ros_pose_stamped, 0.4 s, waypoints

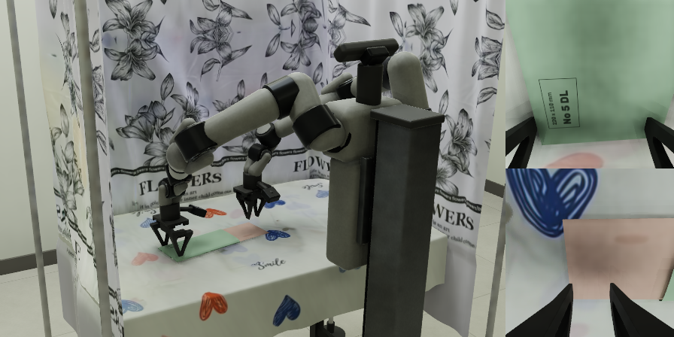R 416 43 54, 1 0 -100, -7 100 0, 32. L 411 322 17, -6 1 -100, -100 -3 6, 90. Camera -1131 1080 824, 79 -53 -32, -56 -83 0
right_pose: {position: {x: 0.4157, y: 0.0433, z: 0.0538}, orientation: {x: -0.033, y: 0.999, z: -0.002, w: 0.003}}
right_gripper: {position: 0.0317}
left_pose: {position: {x: 0.4105, y: 0.3217, z: 0.0174}, orientation: {x: 0.719, y: -0.695, z: -0.024, w: 0.019}}
left_gripper: {position: 0.0900}

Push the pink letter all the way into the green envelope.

right_pose: {position: {x: 0.4201, y: 0.0359, z: 0.0203}, orientation: {x: -0.019, y: 1.000, z: 0.003, w: 0.003}}
right_gripper: {position: 0.0212}
left_pose: {position: {x: 0.4048, y: 0.3204, z: 0.0114}, orientation: {x: 0.716, y: -0.697, z: -0.029, w: 0.025}}
left_gripper: {position: 0.0893}
